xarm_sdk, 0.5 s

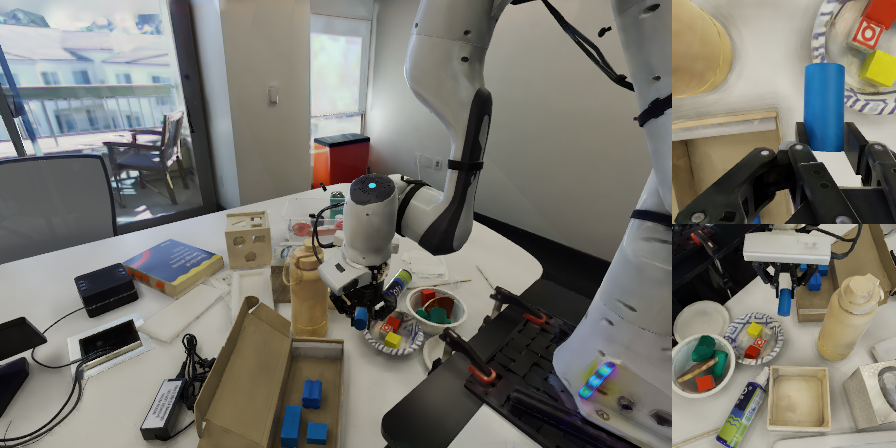R 382 141 121, 14 -15 -98, -79 -61 -2, 31. Camera 22 541 631, 67 -59 -46, -65 -76 2
arm.set_servo_cartesian([382.4, 140.9, 121.4, -179.0, -11.9, -52.4])
arm.set_gripper_position(302)

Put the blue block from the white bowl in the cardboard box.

arm.set_servo_cartesian([394.2, 223.4, 115.4, -179.8, -17.9, -47.2])
arm.set_gripper_position(0)
